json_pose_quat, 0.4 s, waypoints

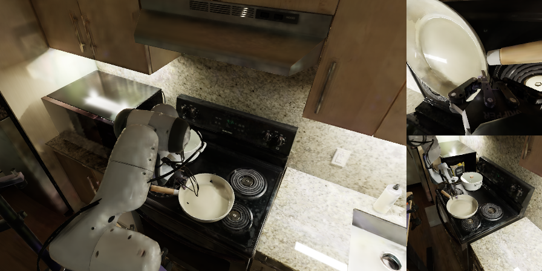R 512 263 39, 23 -27 -93, -23 92 -32, 10. Camera -57 -325 1097, 60 47 -65, 62 -78 0
{"arm": {"position": [0.512, 0.263, 0.039], "rotation": [0.097, -0.133, 0.974, -0.152], "gripper": 0.010}}

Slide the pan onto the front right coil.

{"arm": {"position": [0.533, 0.138, 0.066], "rotation": [0.118, -0.138, 0.971, -0.157], "gripper": 0.000}}
